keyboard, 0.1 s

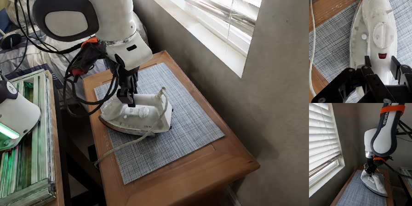R -119 405 387, -5 100 1, 12 -1 99, 35. Camera 538, -10 74 66, 99 13 0

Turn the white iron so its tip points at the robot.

> a5 r11 s3 x35
